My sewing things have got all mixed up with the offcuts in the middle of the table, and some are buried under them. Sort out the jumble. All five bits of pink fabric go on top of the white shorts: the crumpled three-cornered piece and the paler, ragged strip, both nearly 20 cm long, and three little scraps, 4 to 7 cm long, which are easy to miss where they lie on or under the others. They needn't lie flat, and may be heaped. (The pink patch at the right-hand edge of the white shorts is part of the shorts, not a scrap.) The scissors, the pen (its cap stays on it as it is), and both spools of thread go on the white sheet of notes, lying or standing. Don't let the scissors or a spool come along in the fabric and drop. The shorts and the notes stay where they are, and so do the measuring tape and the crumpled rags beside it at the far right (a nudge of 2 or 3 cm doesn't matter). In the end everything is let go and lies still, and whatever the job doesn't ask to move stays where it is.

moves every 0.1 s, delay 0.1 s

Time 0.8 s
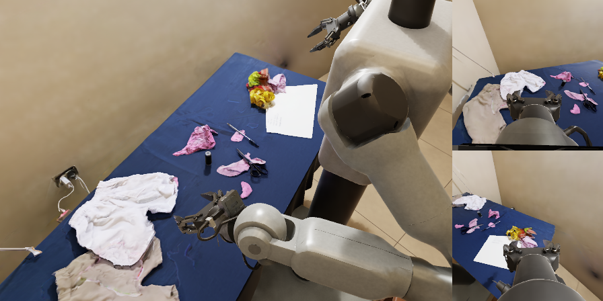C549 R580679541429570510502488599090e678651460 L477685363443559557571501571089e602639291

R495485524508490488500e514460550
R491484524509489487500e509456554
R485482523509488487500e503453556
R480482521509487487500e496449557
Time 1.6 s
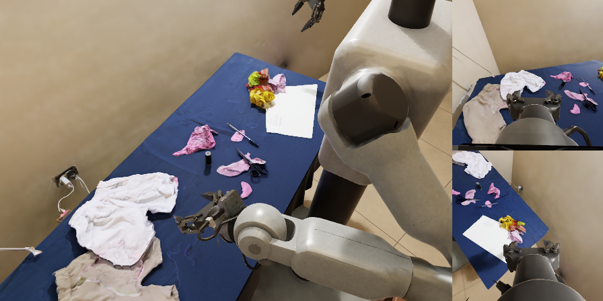C549 R566667556454588510463471589090e675616500 L477685363443559557571501571089e602639291

R448492498508482486500e453446552
R443497491508482487500e444450548
R438500483508481488500e436454542
R436507472507480487500e429460536
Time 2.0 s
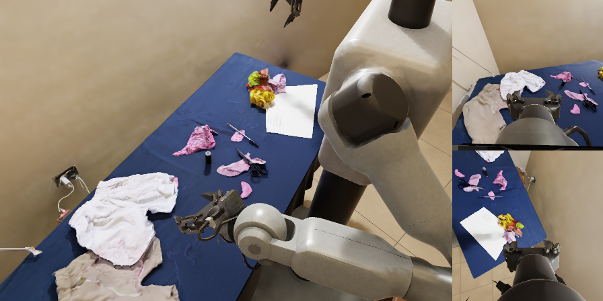C549 R545664554467594510439471574090e656597518 L477685363443559557571501571089e602639291

R435512465506480488500e423464530
R435517457505479489500e419470522
R437522449505479489500e416476515
R440526440504479490500e414483507
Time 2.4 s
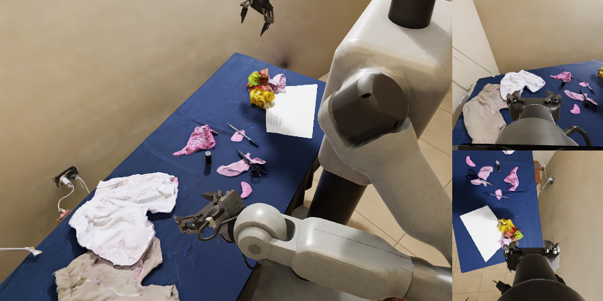C549 R520670540479597510418477552090e627585528 L477685363443559557571501571089e602639291

R444530432503479491500e415489500
R449532427502480491500e416495493
R455534421501480492500e418501486
R460535417501480493500e423505481
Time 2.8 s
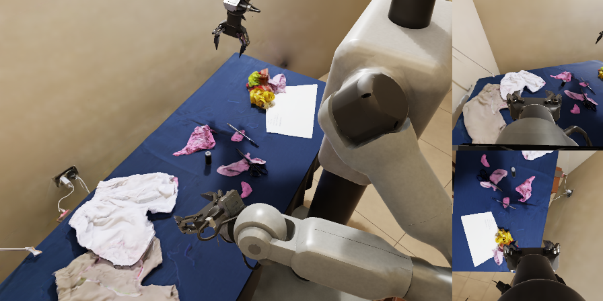C549 R500681513488599509405486528090e596582527 L477685363443559557571501571089e602639291

R468535414500481494500e428509476
R474534413499482494500e433511472
R481532415499483495500e439513469
R487530417499484495500e445514467
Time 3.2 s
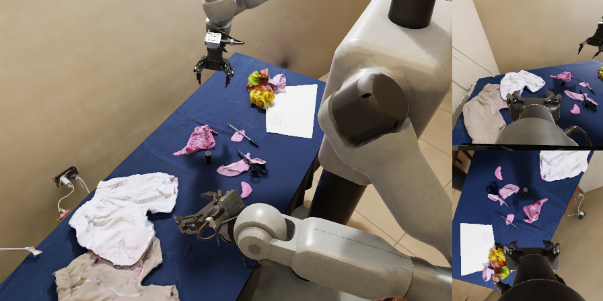C549 R489694481493600506400493504090e570585517 L477685363443559557571501571089e602639291

R493528420498486496500e452515466
R496524425498487496500e459515467
R500521432498488497500e465514469
R502517440498490498500e471513472
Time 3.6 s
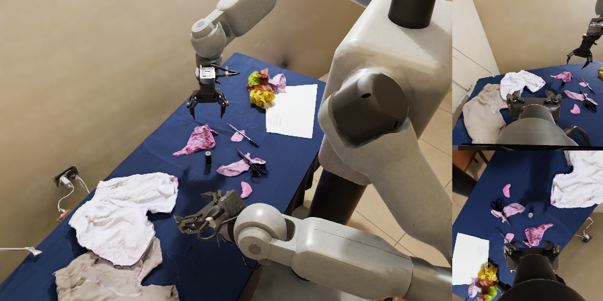C549 R487703453497600503401498487090e553590506 L477685363443559557571501571089e602639291

R504514449498491498500e477511476
R504511459498493498500e482509480
R503508470498495499500e487507485
R502505482e493504491
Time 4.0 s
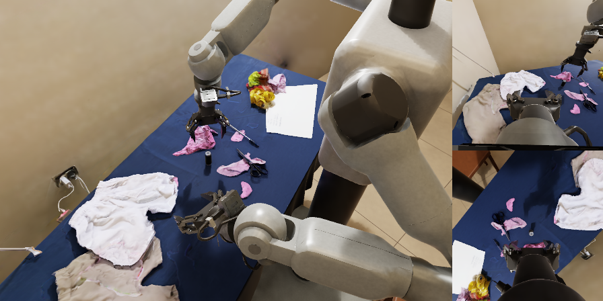C549 R488708437499600500403499477090e546594498 L477685363443559557571501571089e602639291

R501502492e496502495
R500501498
hold
hold
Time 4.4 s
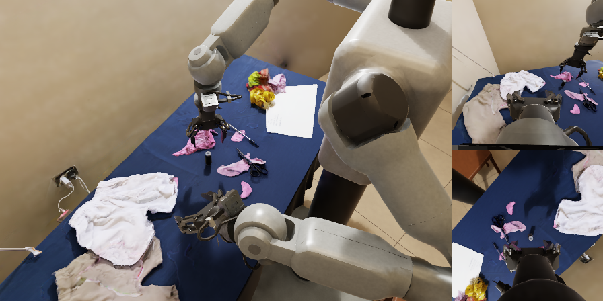C549 R488708435499600500403499476090e545595497 L477685363443559557571501571089e602639291

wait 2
R499518500500500499460
R498534500500500499460
R501540500501500499466
R502536499501500499484
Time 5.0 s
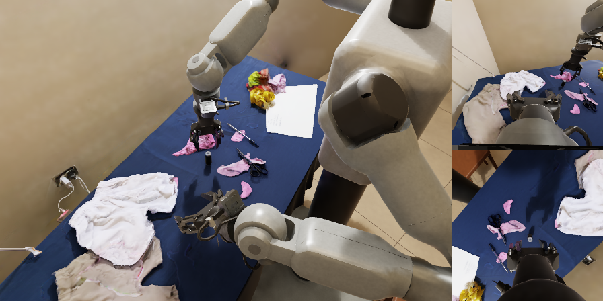C549 R487718436500600500403500476051e544600495 L477685363443559557571501571089e602639291

R502525498500500499494
R501516499e501517499
R500507500e502511501
R501502499
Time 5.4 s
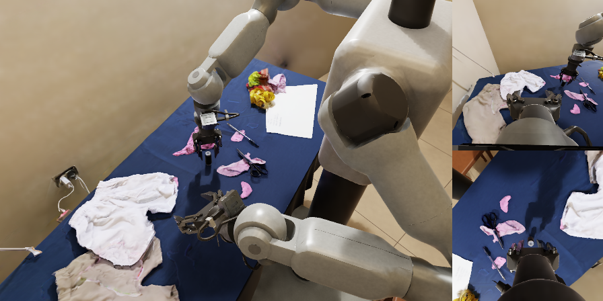C549 R488725435501600500403501476046e543605493 L477685363443559557571501571089e602639291

R500500501500500500460
R499499500500500500460
R499499500500500500465
R499499500500500500479
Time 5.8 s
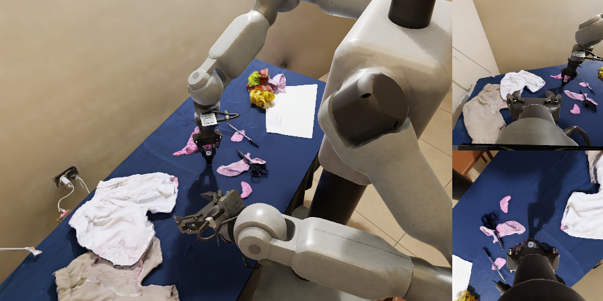C549 R488725435501600500403501476021e543606493 L477685363443559557571501571089e602639291

R500500500500500500479
R500500500500500500479
R500493500
R500486500
R499475500
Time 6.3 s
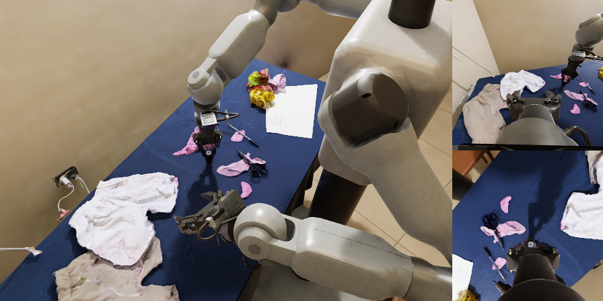C549 R488723435501600500403501476021e543605494 L477685363443559557571501571089e602639291

R498469501
R498471501
R498476501e504491506
R499486501e503497505
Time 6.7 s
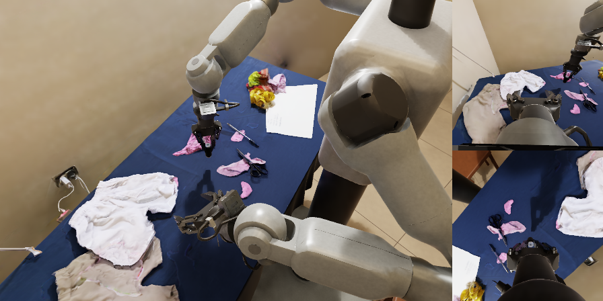C549 R488713435501600501403501476021e544600495 L477685363443559557571501571089e602639291

R499494500
hold
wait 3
R509499510
R518500520
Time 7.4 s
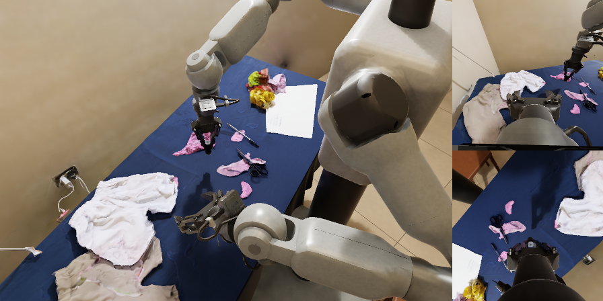C549 R489711436501600500403501476021e547599499 L477685363443559557571501571089e601639291

R530501536
R539501545 Le496488489
R545500551 L500504514497507497500e468487472
R547500552 L502510529493515494500
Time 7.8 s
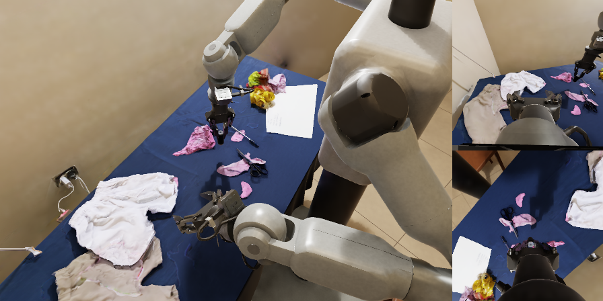C549 R502711450501600500403501475021e559596510 L477686365446561557573501568089e592636286

R547500553 L498510543491522493500
R547500553 L497512550489525492500e376469455
R547499552 L496513552487526494500e351438462
R547499552 L499518548485527495500
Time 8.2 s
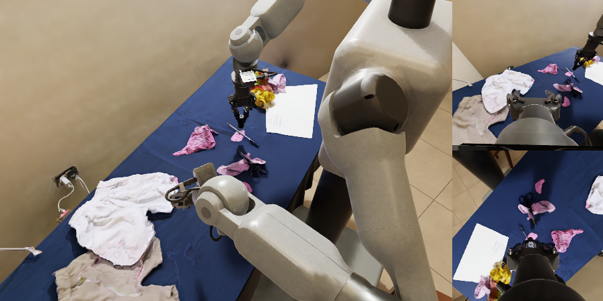C549 R520711470501600500403501475021e581592523 L477690385473574561592501540089e555628275

R547499551 L499517547485526496500
R547500551 L495516546484525498500e330330597
R547500551 L495518548481528498495e343328632
R548500551 L490521553476533500495e344319668
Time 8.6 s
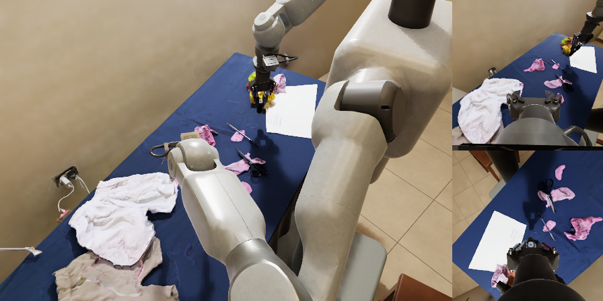C549 R538711489501600501403501474021e606589529 L480694402492580560599498516088e516616279

R548499551 L483525559469541504495e343308702
R548499550 L475528562462548508500e348297736
R547500550 L464532561455555516500e359286764
R547500550 L449535555450561524500e378276787
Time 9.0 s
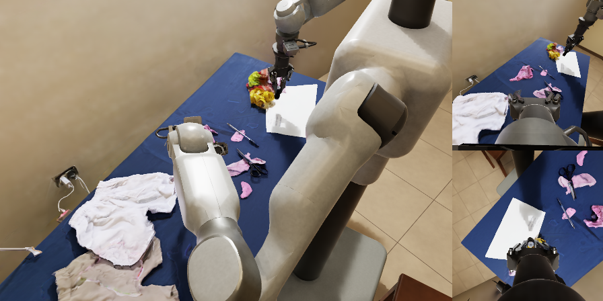C549 R557711508501600501404501474021e633591528 L492697425513577563599486497084e498620297

R545508549500503500490 L432538546446564533500e406273800
R542516546500503501490 L413541536446564542500e441280801
R532525532 L392545526447562550500e478300789
R523531521499503500490 L370545520452559557500e515332766
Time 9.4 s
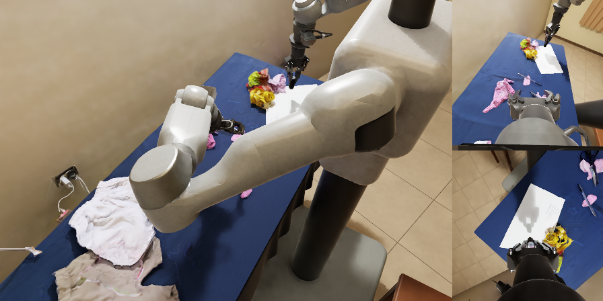C549 R571715526499600501403500475021e650594523 L511706449538583541587483453084e478607341

R515527509 L350536513461545556500e537374711
R511521504 L347519518473530549500e546425647
R504511500 L390494522488513531500e533467573
R503505500 L461494511498501509500
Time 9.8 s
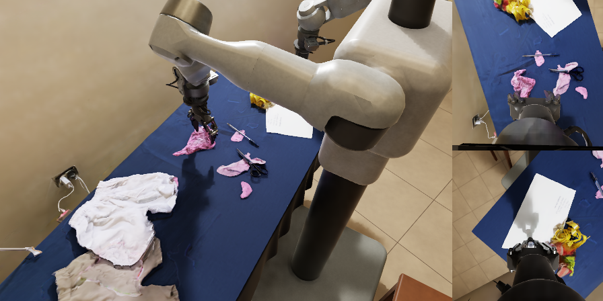C549 R575723528500600500403500476021e651595522 L475715456499600501565501424084e481580391

L495503496
L501503500
L501503500
R501501499500500499520 L501503500
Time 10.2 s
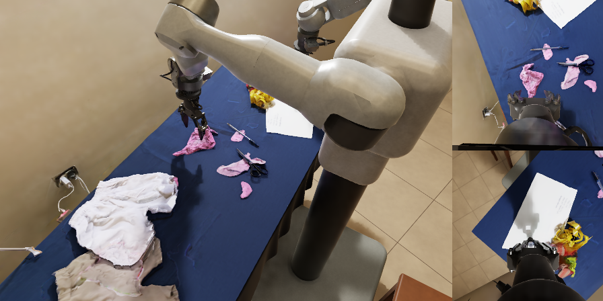C549 R575723528500600500403500476021e650595523 L473716455499600500565501424084e483579394

R501501499500500499520
R501501499500500500518
R501501500500500500506
hold
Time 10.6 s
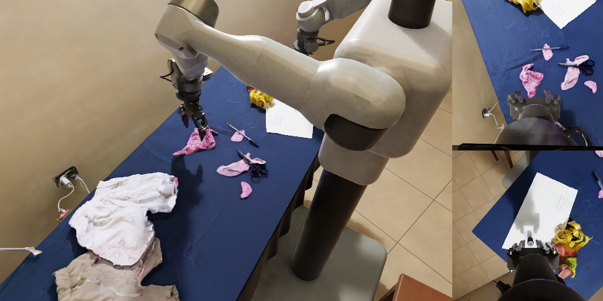C549 R575724528500600500403500476040e650595523 L473716455499600500566501425084e482579394

hold
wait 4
R500486500
R500471500
R494460501
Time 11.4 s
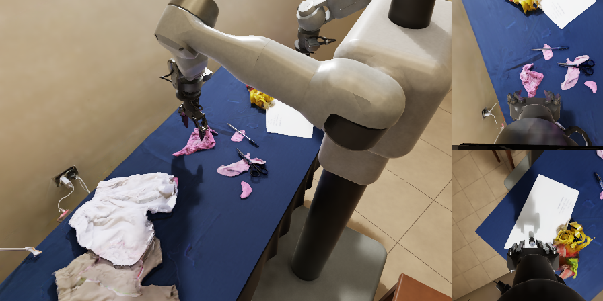C549 R577719528503600500403502476040e653595521 L473716455499600500566501425084e482580394

R494458501 Le494509491
R494474501 Le494509491
R494489501 L503500502
R498498500 L501498501
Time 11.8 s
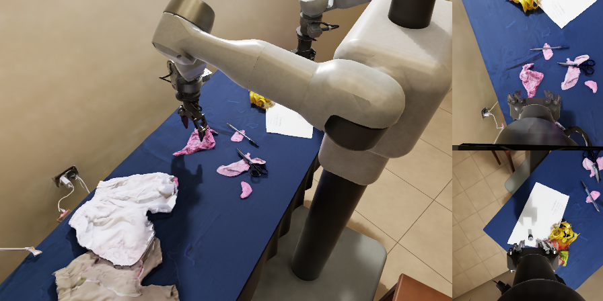C549 R575709528501600500403501476040e658597518 L474717455500600500566500425084e481581392

R498498500 L498498500
R498498500 L498499500
R498498500
hold
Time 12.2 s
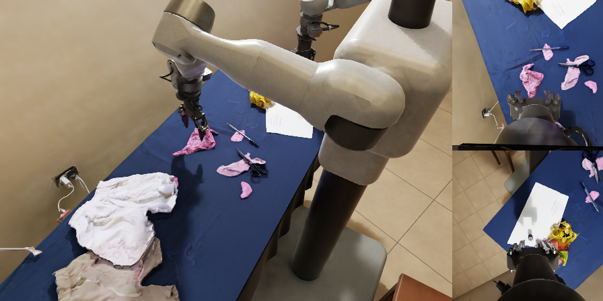C549 R575709528501600500403501476040e658597518 L473716456499600500566501425084e481582392

hold
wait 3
L498516500500499500500
L495531500500497500500
L497536499
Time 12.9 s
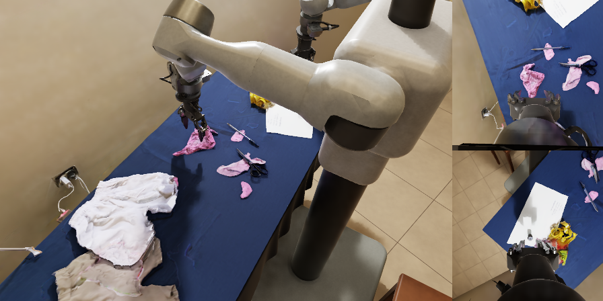C549 R575709528501600500403501476040e658597518 L473722455500600500567501426084e481586392

L497531499e497535497
L498521501e496528494
L501515501
L500505503
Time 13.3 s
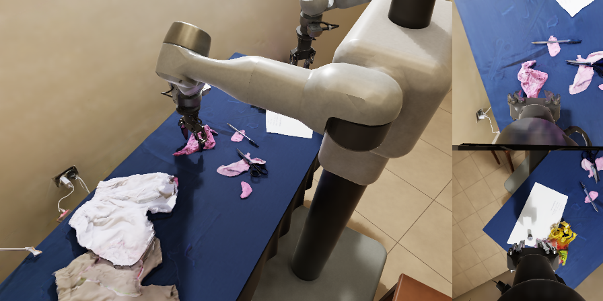C549 R575709528501600500403501476040e658597518 L472731455500600500568500426084e480596392

L500501502
L500500502
hold
L500501501
L501502501
L500502501
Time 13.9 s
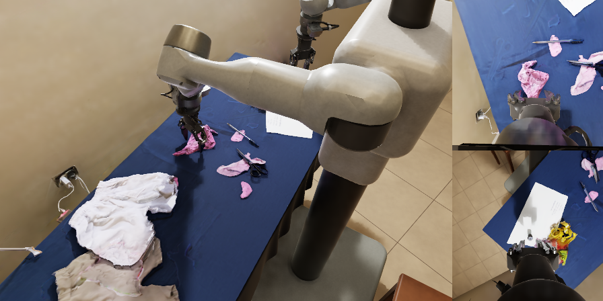C549 R575709528501600500403501476040e658597518 L472732455500600500568500427084e480597392

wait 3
L500502500
L500503500
L500503500
L500503500
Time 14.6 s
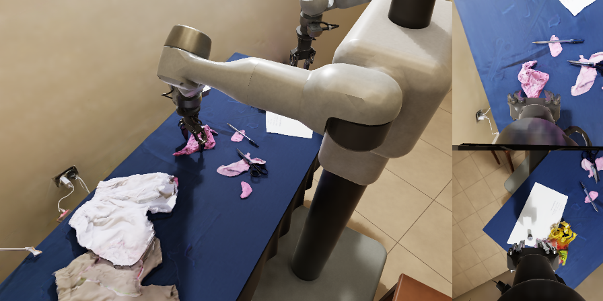C549 R575709528501600500403501476040e658597518 L472732455500600500568500427084e480597393

L500502499
L500502499
L500502499
L500502499
L500502499
L500503499
L500502499
L501502499
L500502499
L500503499
L500503499
L500499499
L500496499
L500496499500500500495
L499497500500499501495
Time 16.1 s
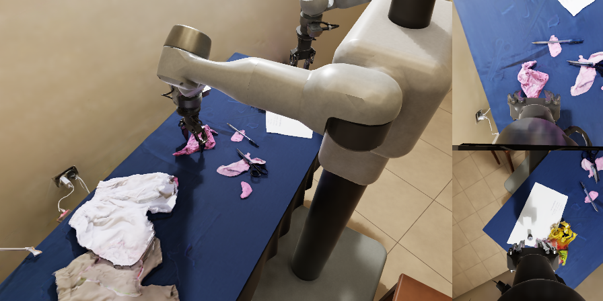C549 R575709528500600500403501476040e658597518 L472732455500600500567500426083e480597392

L499498500500499501492
L500498501500500500492
L499498501500500500492
L499498501500500500492e498502497
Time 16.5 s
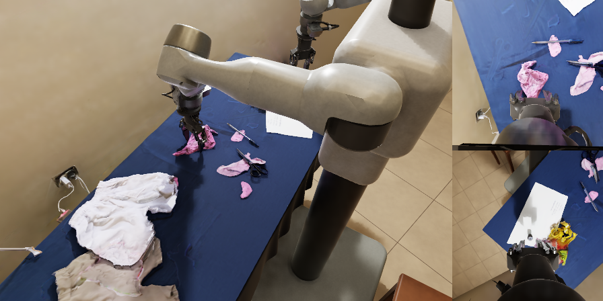C549 R575709528500600500403501476040e658597518 L472732455499600500568500427073e480597392

L499499501500500500492e498502497
L501501500500499499492
L501501498500500500492
L500501499500500500492
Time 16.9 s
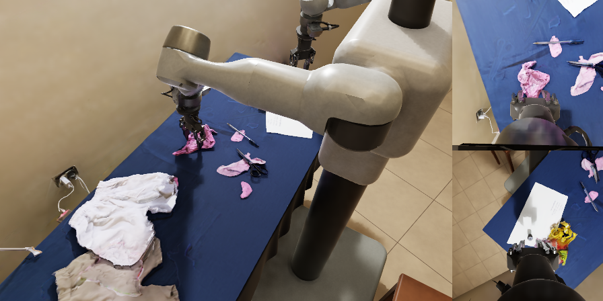C549 R575709528500600500403501476040e658597518 L472731456499600500568501427063e480597392

L500500499500500500492
L499500499500500500492
L500500500500500500492
L501500500500500500495
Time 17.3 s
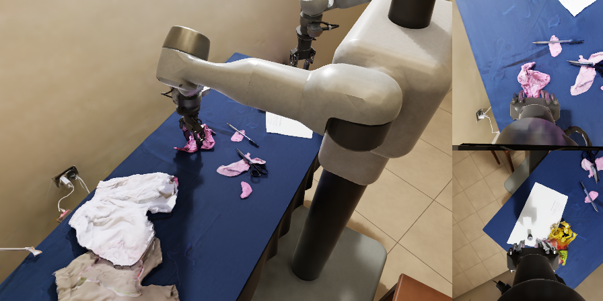C549 R575709528500600500403501476040e658597518 L472731455499600500568501427059e480597391

L501500500500500500495
L501487500500500500506
L500474500
L498454503
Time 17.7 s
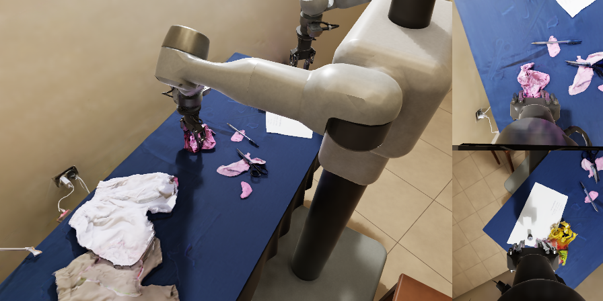C549 R575709528500600500403501476040e658597518 L472725455499600500568500427059e479592389

L498444503
L499449503e495472482
L500459502e496480484
L502479501
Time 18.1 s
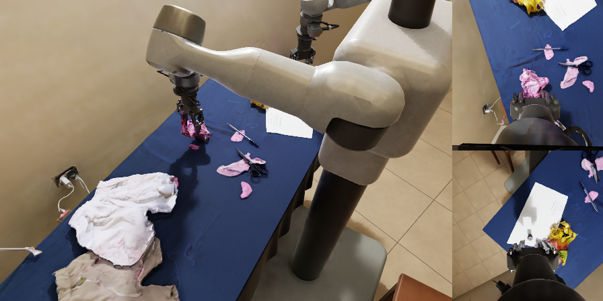C549 R575709528500600500403501476040e658597518 L472709455499600500568500427059e478584386

L500490502
hold
hold
hold
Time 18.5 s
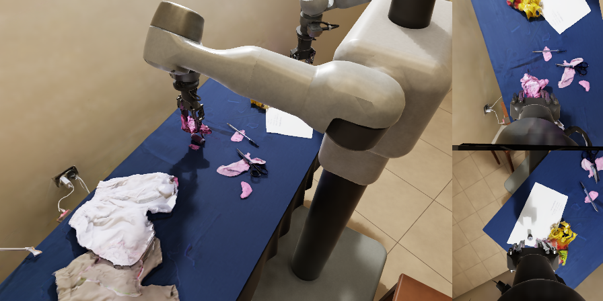C549 R575709528500600500403501476040e658597518 L472707455499600500568501427059e477582384

hold
hold
hold
hold
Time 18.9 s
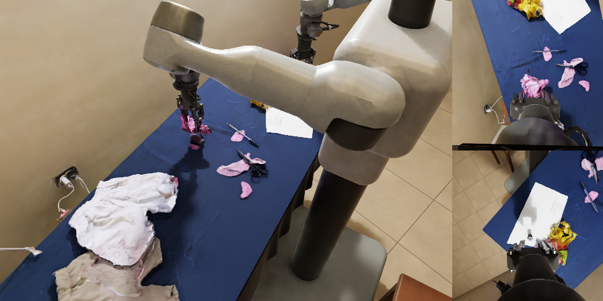C549 R575709528500600500403501476040e658597518 L472706455499600500568501427059e477581383

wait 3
L494495491
L487491483500498500500
R489500493500498500500 L475485469500497500500
R479501485500496500500 L470483460500496500500
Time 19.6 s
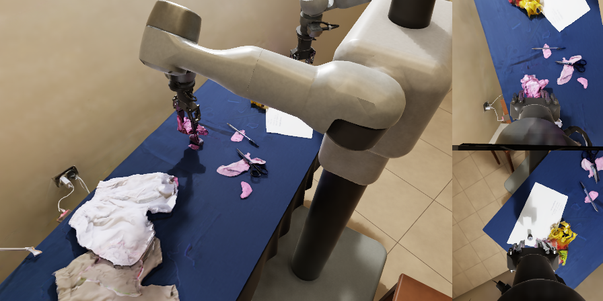C549 R574708528500600501403500476040e655596520 L467703449500600500570500428059e476578377

R464502474500492500500 L464485454500495501500
R456503467500490499500 L465489453500496500500
R450503463500488499500 L465495450500496500500
R449504463500488499500 L463498450500496500500
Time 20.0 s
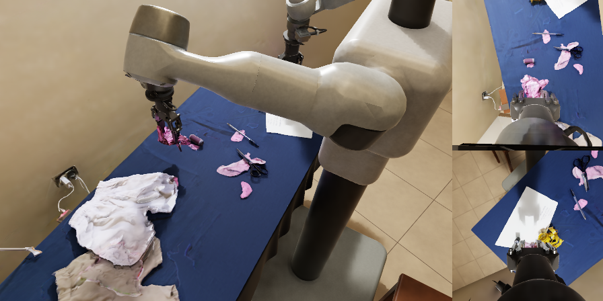C549 R557709516500600500406500466040e638591526 L452698430499600500574501433059e474574362

R449504464500488499500 L464500450500496500500
R448503464500488499500 L462500451500495501500
R448503464500488499500 L461500451500495501500e500509462
R447503464501489500500 L461500450500495500500e501512463
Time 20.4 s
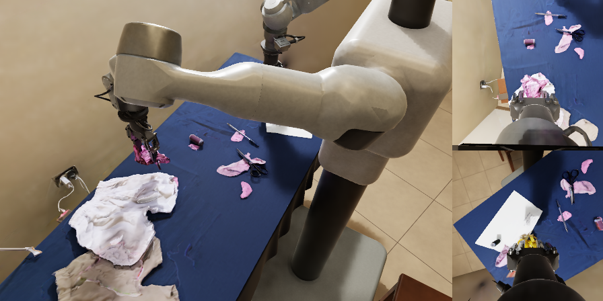C549 R535710502501600500413500451040e609588529 L436698407499600500579501438059e473574346

R447504463501489500500 L463503452501495500500
R447504462500489500500 L463506452500495500500
R447504462500489500495 L469522457499496500500
R447504462500489500495 L472536464499496500500e497530492
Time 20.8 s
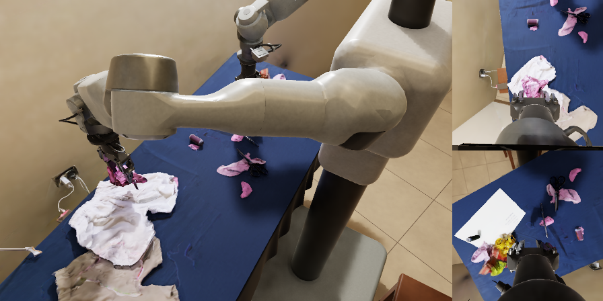C549 R517711490500600500419500441039e587588525 L423701391499600501582501443059e473579337

R447504462500489500500 L485542477e496532498
R447504462500489500500 L492538489
R448507462500489500500 L497526499
R448509462500489500500 L499518499
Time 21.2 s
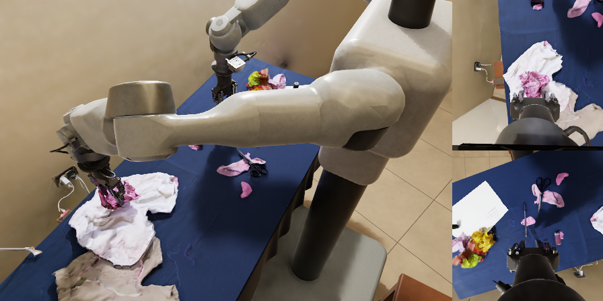C549 R496712477500600500429500429036e566591516 L419715385500600499583500444059e472588337

R453511464500491500500 L499509501
R456512467500493500500 L500504501
R467512474500496499500 L499501502501501501524
R476510480 L499501502501501501524
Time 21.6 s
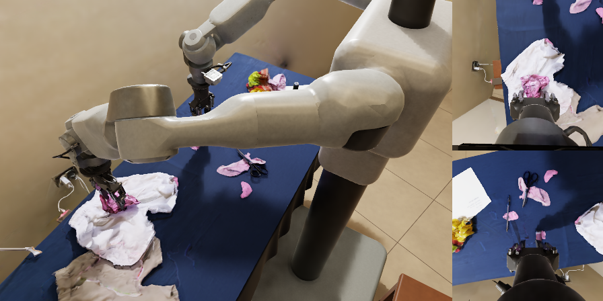C549 R479715465500600500436500423036e552595504 L419717384499600500583501444064e472590338

R488506489 L500500501500501500518
R496503494e498508497 L500500502500500500505
R500502498e502507502 L499487502
R500502499 L500475501
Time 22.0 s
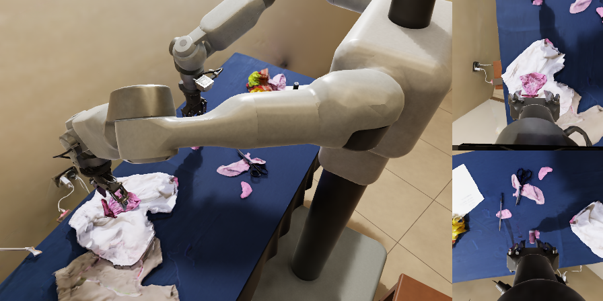C549 R476717462501600500437501422036e547598500 L419716385500600500583500444082e472588337

L498464501
L500464499
L500478499e503494488
Re503506503 L500493500e501502493
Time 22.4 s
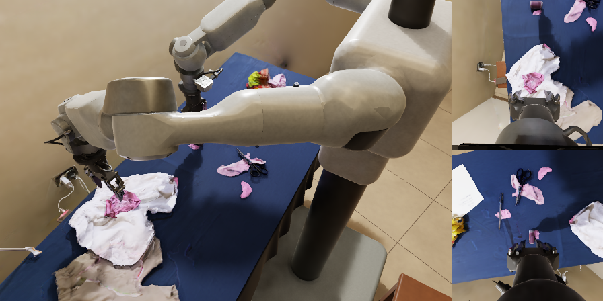C549 R476717463501600500437501423036e548599500 L418703385498600500583501444082e473583334

Re503505503 L503502501
L502502499
L502501499
L501501499
